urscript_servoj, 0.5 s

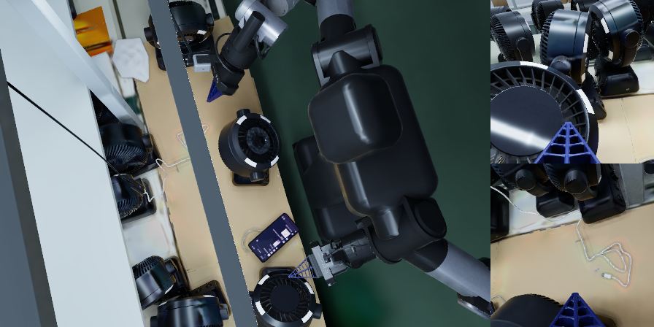R joints 15 -65 -37 -147 -79 71 -43, 327 -269 292, 65 30 -70, -1 -92 -40, 0. L joints 46 50 -41 -146 -96 55 -5, 240 256 228, 98 11 -14, 9 -98 -15, 0. Camera 346 165 1586, -5 -18 -98, -96 27 0
servoj([0.2612, -1.1374, -0.6418, -2.5730, -1.3831, 1.2394, -0.7525]) # right
rq_move(255) # right
servoj([0.8109, 0.8722, -0.7173, -2.5540, -1.6732, 0.9601, -0.0942]) # left
rq_move(255) # left

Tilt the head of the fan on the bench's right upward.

servoj([0.3175, -1.1165, -0.4116, -2.5623, -0.7061, 1.3039, -0.5165]) # right
servoj([0.8181, 0.8736, -0.7369, -2.5468, -1.6999, 0.9600, -0.1186]) # left
